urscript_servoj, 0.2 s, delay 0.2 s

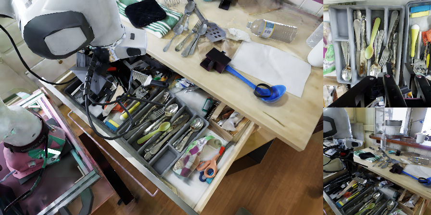R joints -7 -33 -15 -158 -19 129 -14, 331 -152 88, 2 -12 -99, -9 99 -13, 19. Camera 208 -455 593, 29 34 -89, 76 -65 -1
servoj([-0.1185, -0.5762, -0.2633, -2.7635, -0.3248, 2.2466, -0.2520])
rq_move(196)

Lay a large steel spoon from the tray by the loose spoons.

servoj([-0.0478, -0.1196, -0.4581, -2.7699, -0.1318, 2.7700, -0.4216])
rq_move(194)
